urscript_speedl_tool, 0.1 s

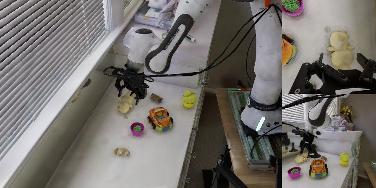R -59 920 1051, -21 97 -14, -89 -13 44, 88. Camera 959, 0 64 77, 100 0 0

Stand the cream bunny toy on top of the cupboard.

speedl(in_tool([-0.002, -0.002, 0.023, 0.00, 0.00, 0.00]), a=5)
rq_move(0)
